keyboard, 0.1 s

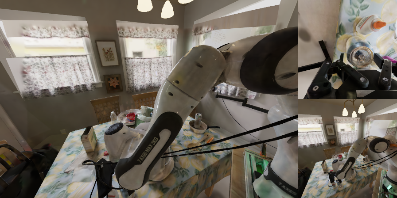R -145 557 282, -1 100 1, -55 -1 83, 78. Camera 663, -2 36 93, 100 7 0

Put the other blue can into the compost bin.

> x12
